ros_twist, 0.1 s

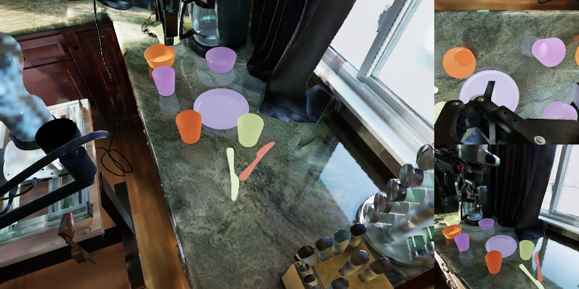R 410 -30 300, -9 18 -98, 1 98 18, 88. Camera 321 -673 670, 20 57 -79, 94 -34 0

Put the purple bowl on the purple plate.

twist: {linear: {x: 0.071, y: 0.049, z: -0.063}, angular: {x: 0.00, y: 0.00, z: -0.03}}
gripper: {position: 0.048}
